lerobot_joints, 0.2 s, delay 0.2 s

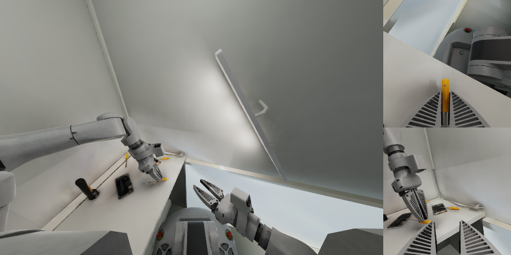R joints -129 -12 0 -136 10 1 36, 173 -12 120, 70 70 -15, 68 -71 -17, 40. L joints 16 76 63 -131 -26 61 -60, 250 196 60, -1 -29 -96, -98 -21 8, 11. Base. Camera -117 27 597, 86 -1 -51, 0 -100 0
{"right_j1.pos": -129.0, "right_j2.pos": -12.3, "right_j3.pos": 0.4, "right_j4.pos": -135.7, "right_j5.pos": 10.1, "right_j6.pos": 1.1, "right_j7.pos": 35.9, "right_grip.pos": 33, "left_j1.pos": 16.4, "left_j2.pos": 75.9, "left_j3.pos": 63.0, "left_j4.pos": -130.9, "left_j5.pos": -25.9, "left_j6.pos": 60.8, "left_j7.pos": -60.0, "left_grip.pos": 9, "forward.pos": 0.0, "left.pos": 0.0, "turn_left.pos": 0.0}

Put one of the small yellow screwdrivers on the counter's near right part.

{"right_j1.pos": -129.0, "right_j2.pos": -12.3, "right_j3.pos": 0.4, "right_j4.pos": -135.7, "right_j5.pos": 10.1, "right_j6.pos": 1.1, "right_j7.pos": 35.9, "right_grip.pos": 33, "left_j1.pos": 13.5, "left_j2.pos": 77.3, "left_j3.pos": 68.7, "left_j4.pos": -126.0, "left_j5.pos": -13.3, "left_j6.pos": 37.4, "left_j7.pos": -73.6, "left_grip.pos": 5, "forward.pos": -0.1, "left.pos": 0.0, "turn_left.pos": 0.0}
